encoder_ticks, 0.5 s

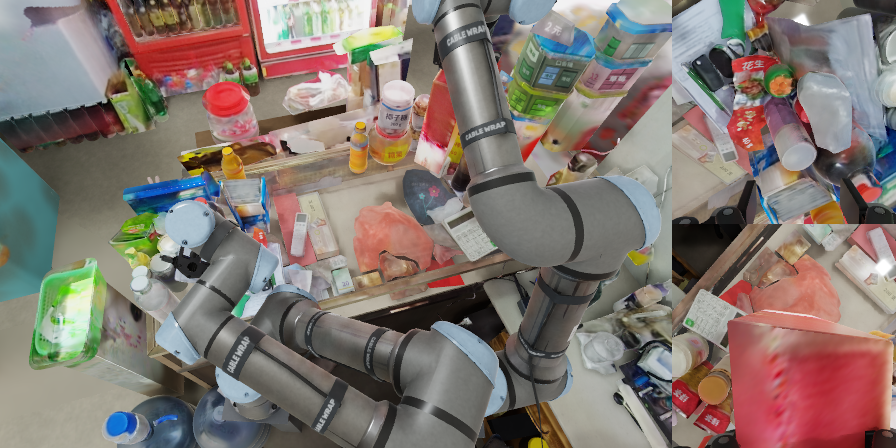R joints -75 -111 -46 -113 90 220, 627 -201 493, 0 0 -100, 42 91 0, 65. L joints -26 -35 -139 -75 71 -107, 296 341 295, 44 16 -88, 15 96 25, 61. Camera -151 43 1097, 52 2 -85, 6 -100 1
1198,784,1522,766,3071,4553,65,1757,1654,464,1190,2851,829,61

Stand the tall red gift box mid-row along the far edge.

1314,817,1458,797,3071,4837,25,1757,1654,464,1190,2851,829,61
